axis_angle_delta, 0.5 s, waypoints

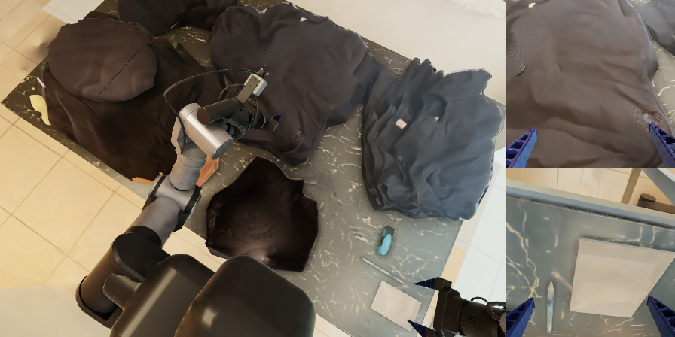R 304 -436 46, -3 32 -95, -98 -22 -4, 102. L 539 219 213, 80 -13 -58, -15 -99 1, 103. Camera 141 11 981, 26 17 -95, 53 -85 0

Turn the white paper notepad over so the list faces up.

right position: -2.8 -2.7 -1.3; rotation: 0.11 0.23 -0.97 11.3; gripper: 10.3
